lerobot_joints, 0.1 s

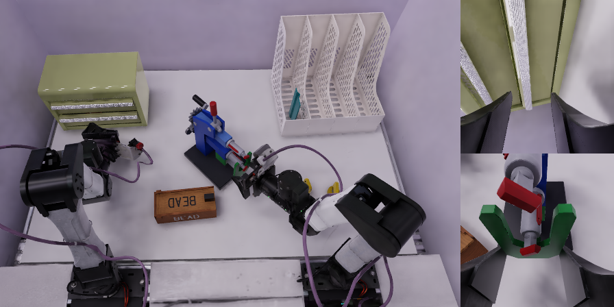R joints 40 90 16 64 -1 0, 284 -57 87, 73 66 -18, 67 -74 -1, 64. L joints 9 111 29 67 6 92, 442 392 73, 97 4 -25, -25 -1 -97, 46. Camera -165 16 952, 51 -4 -86, -4 -100 2
{"right_j1.pos": 40.1, "right_j2.pos": 89.6, "right_j3.pos": 15.5, "right_j4.pos": 63.8, "right_j5.pos": -1.4, "right_j6.pos": 0.1, "right_grip.pos": 73, "left_j1.pos": 9.2, "left_j2.pos": 110.8, "left_j3.pos": 29.2, "left_j4.pos": 67.4, "left_j5.pos": 6.3, "left_j6.pos": 91.6, "left_grip.pos": 53}

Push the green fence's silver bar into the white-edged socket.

{"right_j1.pos": 40.3, "right_j2.pos": 90.1, "right_j3.pos": 16.0, "right_j4.pos": 63.9, "right_j5.pos": -1.3, "right_j6.pos": 0.3, "right_grip.pos": 48, "left_j1.pos": 9.2, "left_j2.pos": 110.8, "left_j3.pos": 29.2, "left_j4.pos": 67.4, "left_j5.pos": 6.3, "left_j6.pos": 91.6, "left_grip.pos": 53}
